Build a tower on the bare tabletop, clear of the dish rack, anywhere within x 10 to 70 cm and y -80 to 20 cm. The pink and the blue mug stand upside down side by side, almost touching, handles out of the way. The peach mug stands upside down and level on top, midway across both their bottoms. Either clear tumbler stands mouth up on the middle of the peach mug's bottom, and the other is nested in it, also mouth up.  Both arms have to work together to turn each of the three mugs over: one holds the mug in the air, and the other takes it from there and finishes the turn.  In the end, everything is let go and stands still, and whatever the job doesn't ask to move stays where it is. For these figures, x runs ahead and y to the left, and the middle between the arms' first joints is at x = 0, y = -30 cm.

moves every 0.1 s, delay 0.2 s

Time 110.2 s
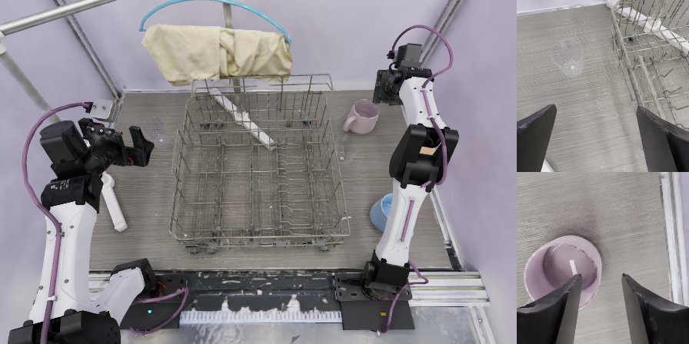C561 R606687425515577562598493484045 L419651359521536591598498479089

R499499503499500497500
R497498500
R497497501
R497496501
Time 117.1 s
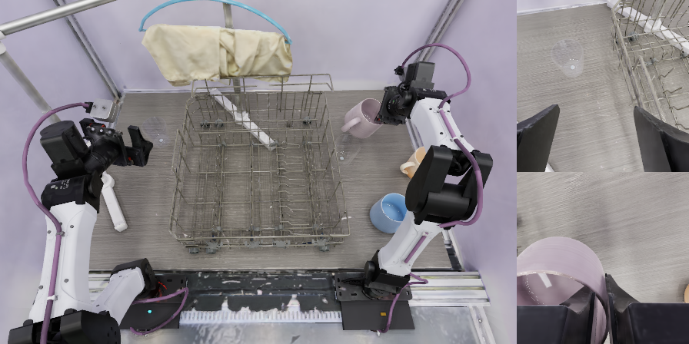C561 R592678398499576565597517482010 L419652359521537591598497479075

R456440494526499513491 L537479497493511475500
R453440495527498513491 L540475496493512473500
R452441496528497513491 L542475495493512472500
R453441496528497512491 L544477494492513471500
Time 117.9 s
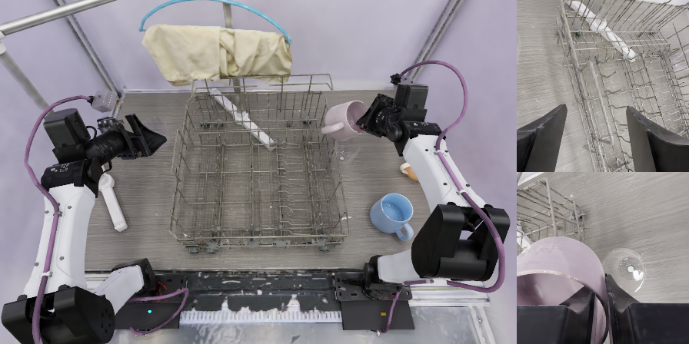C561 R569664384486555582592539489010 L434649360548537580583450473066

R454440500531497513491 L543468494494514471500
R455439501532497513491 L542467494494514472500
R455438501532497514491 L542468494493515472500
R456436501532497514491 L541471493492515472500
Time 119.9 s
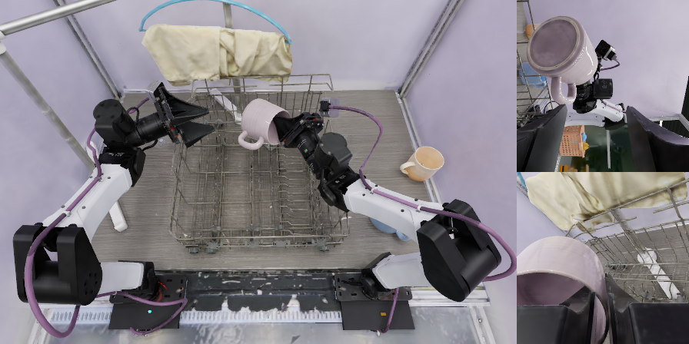C561 R510646374457490590572555541010 L471629358590494544496400495066

R493445493519501517491 L504496496
R492447492518500516491 L502497497
R494447492517500516491 L500497499
R495445492517500516491 L500498499
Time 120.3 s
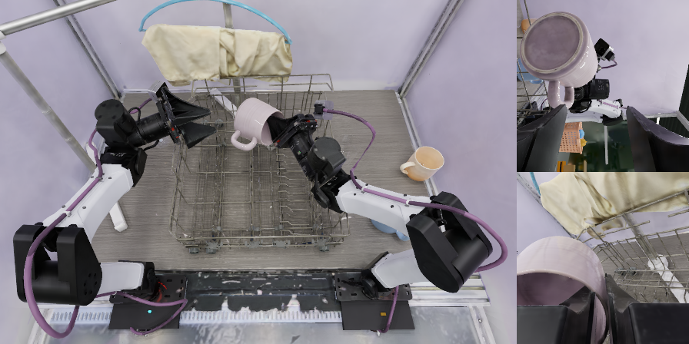C561 R506644374456484589570556545010 L472628356591494541495400495066

R495444491517500516491 L500497499
R495445491517500516491 L500498499
R498445492516500515491 L500498499
R501445493515500515491 L500498499
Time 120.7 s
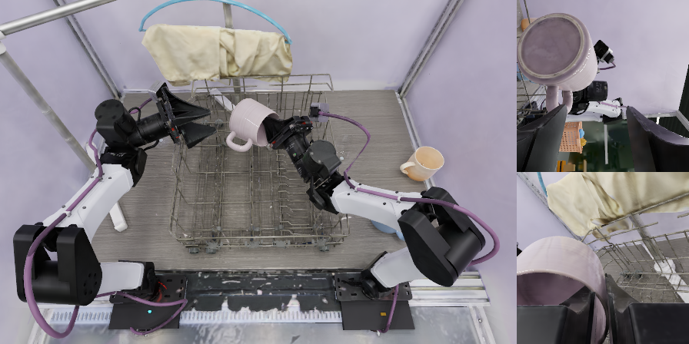C561 R503644373456480588568556547010 L472628356591494541495400495066

R503446494515500514491
R503446494514500514491
R503447494514500514491
R503448494514500514491
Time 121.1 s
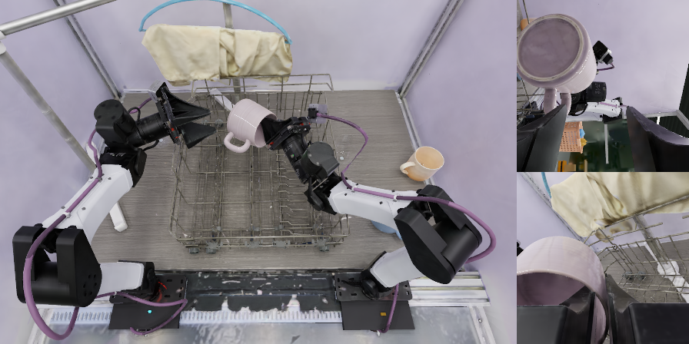C561 R502644373456479587568556548010 L472628356591493541495400495066

R503449494513500513491
R503456494512500512491
R503468494509500509491
R504480495506500506491
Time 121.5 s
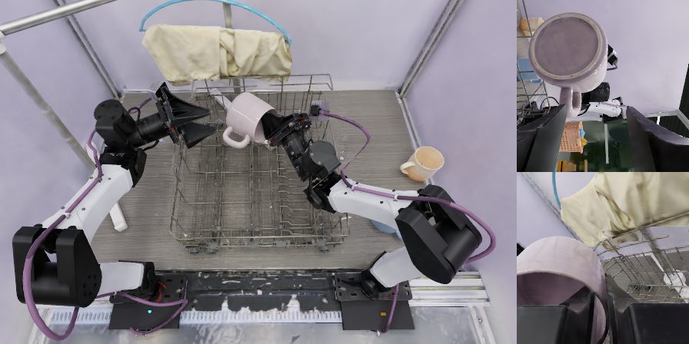C561 R502637373458471586565556551010 L472628356591493541495400495066

R503489497503500504491
R502494498
R502497498
hold
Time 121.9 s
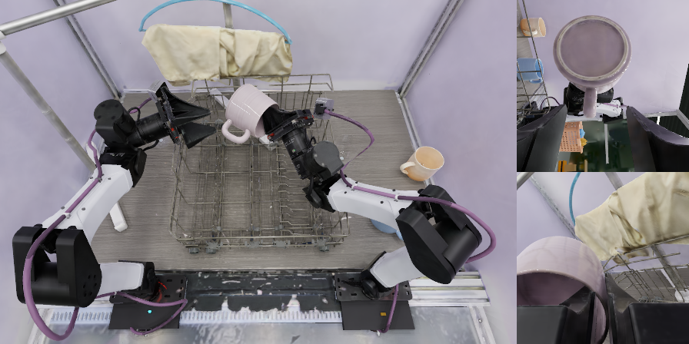C561 R502630372460463584562557555010 L472628356591493541495400495066

hold
hold
R500502500
R499504501
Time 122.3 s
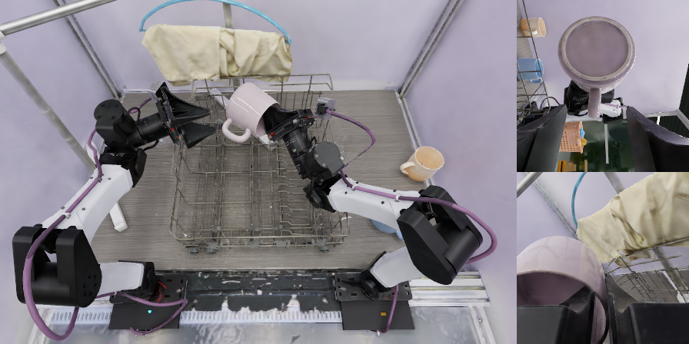C561 R503629372460462583561557555010 L472628356591493541495400495066

R499505501
R499505501
R499505501 L506500498502503501500
R499505501 L512501494503505501500
R499505501 L519500492504507501500
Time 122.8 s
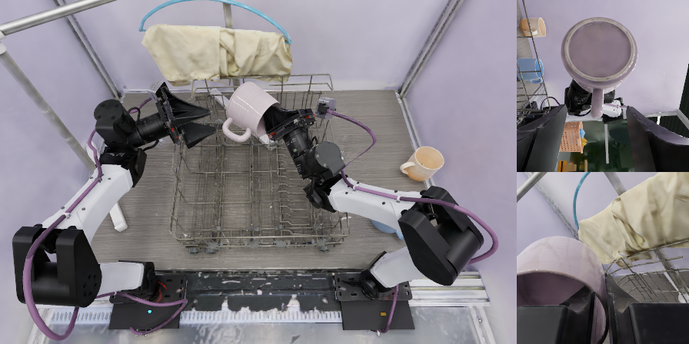C561 R503629371461462583561557555010 L472628356591493541495400494066

R499505501 L522500491505508501500
R499505501 L523499494504508501500
R499504501 L523499497504508501500
R500503501 L524498501503508500500
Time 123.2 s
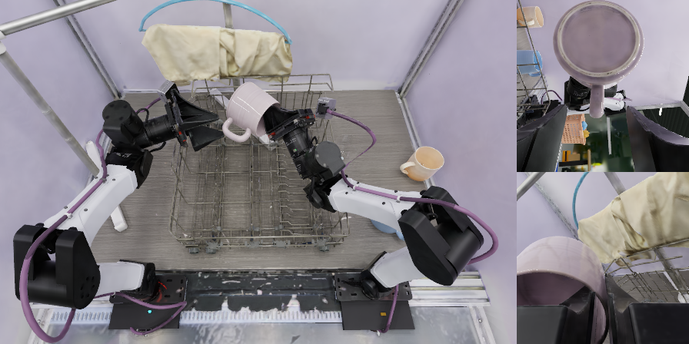C561 R503629371460462584561557555010 L479628351594493533496400492066

R500503501 L524498502502508500500
R500503500 L517499503501506500500
R500502500 L514498503502505500500
L512497502502504500500
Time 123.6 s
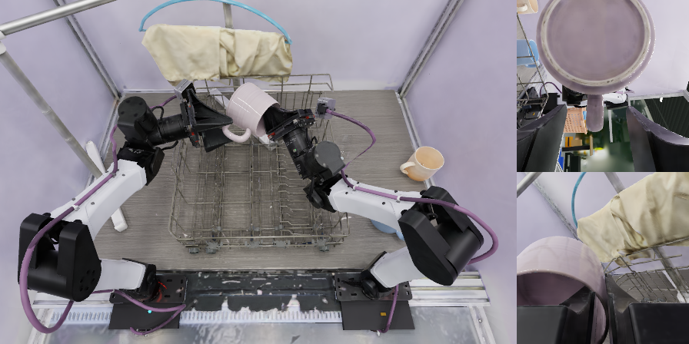C561 R503630372460463584561557555010 L486628350597493525495400492066

L513497502502504500500
L512499502501504500500
L510500503501503500500
L510501504500503500500
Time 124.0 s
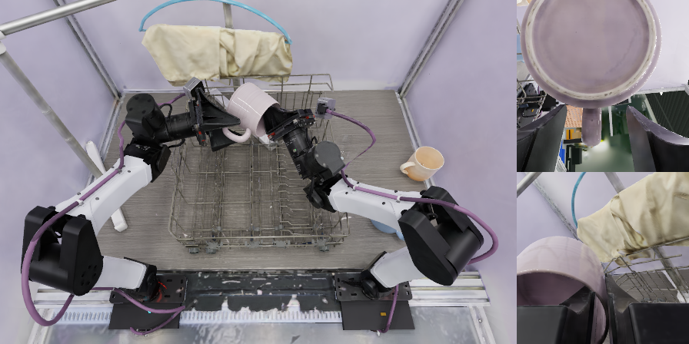C561 R503630372460463584561557555010 L489627349598493521495401491066

L510500503500503500500
L510499503501503499500
L507499503
L504499505
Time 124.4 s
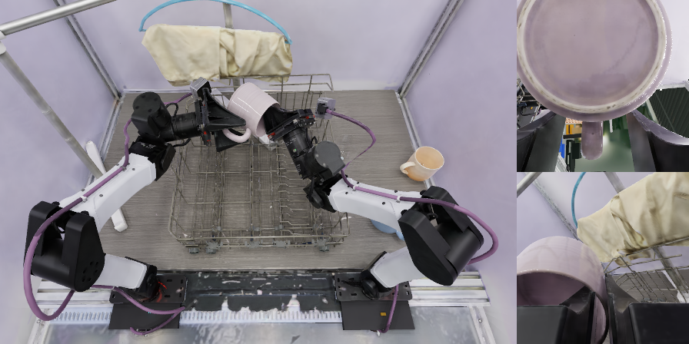C561 R503630372460463584561557555010 L493628348598494517495400492066

L502498505
L502498505
L502498505500500499460
L502498505500500499460
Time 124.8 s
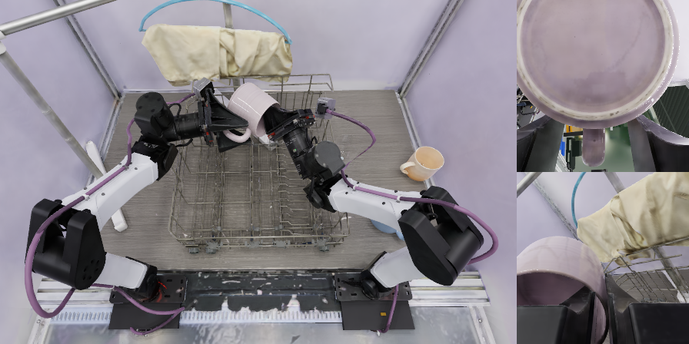C561 R503630372460463584561557555010 L493628348598493516495401491066

L501498505500500500460
L501498503500501500472
L500498501500500500477
R498501500 L500498501500499500484
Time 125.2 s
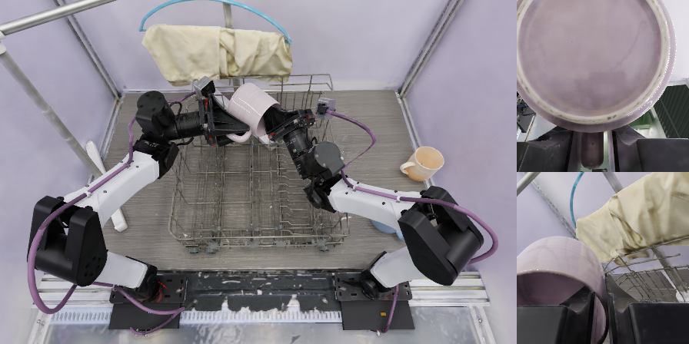C561 R503630372461463584561558554010 L494628349599493515495401491020

R498501500 L499498501500499500484
R498501499 L499498501500499500484
R498501500 L499498501
R498501500 L500498501
R498501500 L499498501
R498501499 L499498501
R498501500
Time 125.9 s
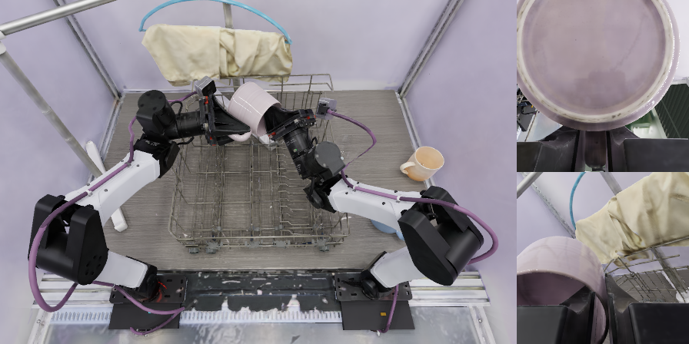C561 R503630372462463585561558553010 L494628349599493515495401491016

R498501500
R498501499
R498501499
R498501499
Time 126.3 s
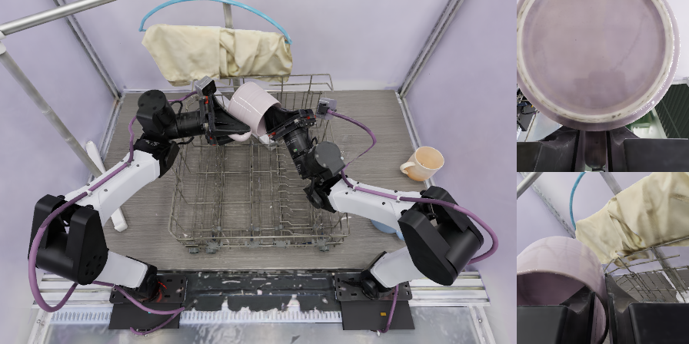C561 R503630372462463585561558553010 L494628349599494515495401491016

R498501499
R498501499
R498501499
R498501500
R498501499500499499535
R498501499500499499535
R499501500500499499531
R503506505497503499500 L500496497504501499490
R504508506496504499500 L500495496505502498490
R504508506496504499500 L500495496505502498490
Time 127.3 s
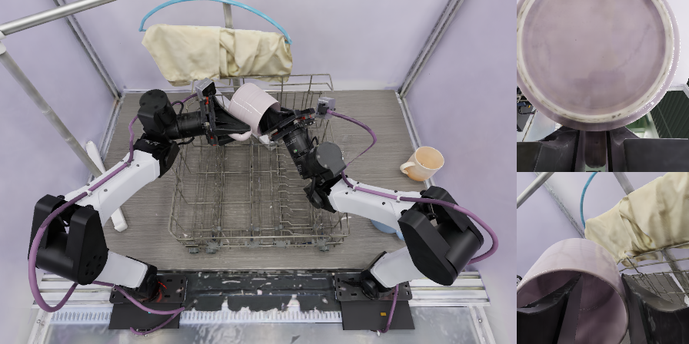C561 R502628370458460581558556558044 L494629350598495517496400496016

R504508506496504499500 L500495496505502498490
R511507500497504499500 L500497496504502499490
R517505494498504500500 L500499497503502500490
R526503484499503500500 L500501497
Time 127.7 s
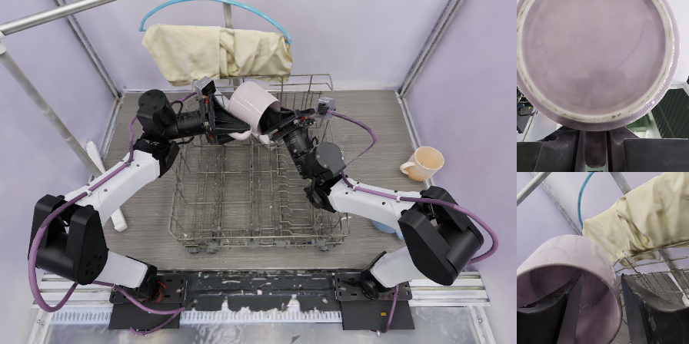C561 R502629371459461582559557557044 L494628350598493517495400493016

R533505478500503500500 L500502498
R537509476499503498500 L491504499503498502490
R538514477497504497500 L482506500505494504490
R538522482492504491500 L471510499508491507490
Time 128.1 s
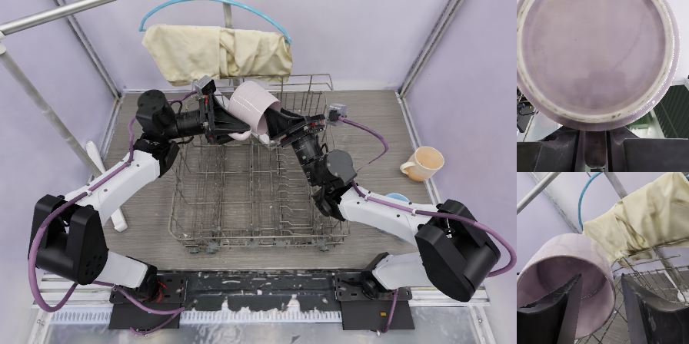C561 R510627364461459583559557556044 L494628349599493515494401491016

R536530485488503485500 L461514499510488509490
R535538490484502480500 L456518499511487510490
R531549491480501477500 L456524499510487512490
R527560493477500475500 L457529500509488512490
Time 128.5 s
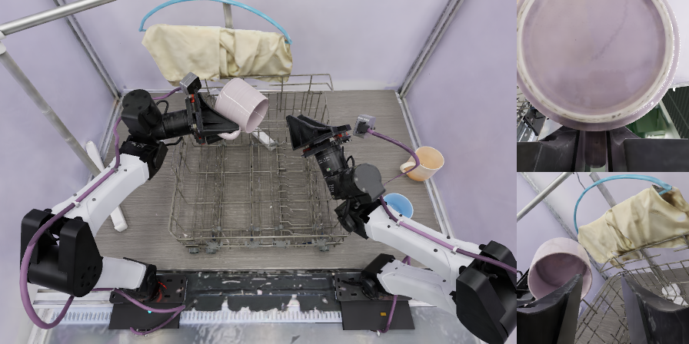C561 R522625357464461585564556552044 L486627350597494523499402480016

R525567493474499474500 L457532500507488513490
R526568493473499474500 L457533499507489513490
R528564491473499475500 L457532498507489513490
R528556488475499477500 L457532497507490513490
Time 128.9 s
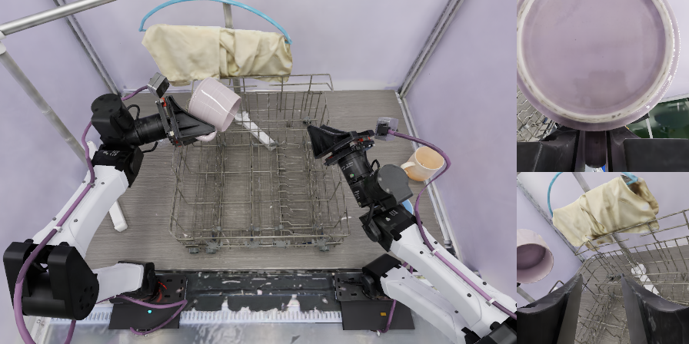C561 R535634354463483591577550541044 L470630351592500539515407465016

R529546486477499479500 L458533496506490512490
R530541484478499480500 L459534495505491512490
R530541483478500481500 L460535494504491512490
R530541481477500482500 L461536494504492512490
